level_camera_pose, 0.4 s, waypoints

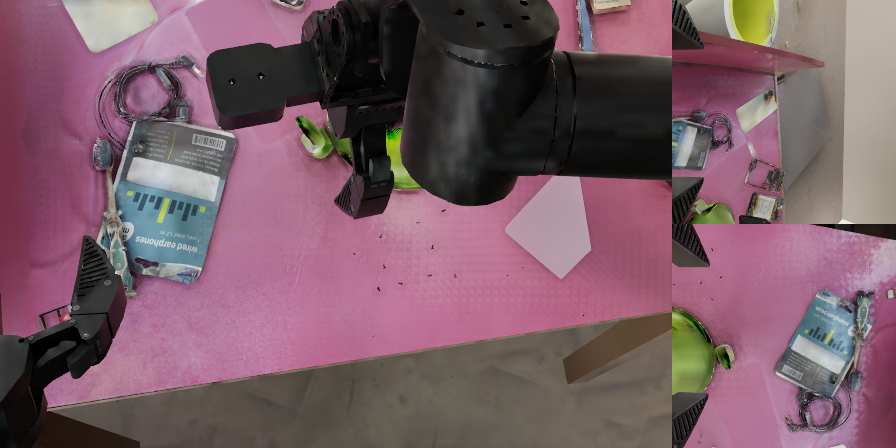R -6 915 304, -18 98 -3, -25 -2 97, 108. L -226 763 184, -3 57 82, 100 -2 5, 108. Camera 1026, 0 97 25, 100 0 0
R499729326482598497475498597108 L443691296497557582600498505108

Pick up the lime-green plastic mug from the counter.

R518727338501600500484500599108
